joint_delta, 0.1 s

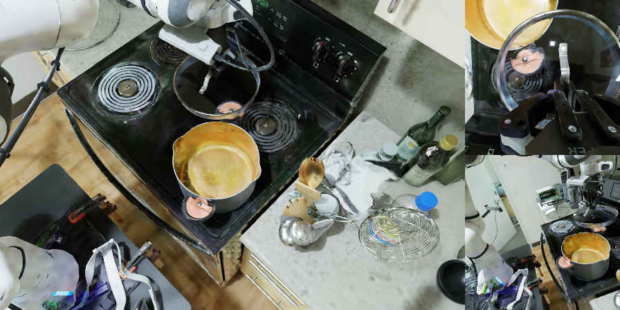R joints -4 16 5 -104 -4 119 -3, 624 5 243, -1 -3 -100, -10 100 -3, 13. Camera 208 -416 936, 34 29 -89, 66 -75 1

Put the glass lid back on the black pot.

R474412497398525522421487
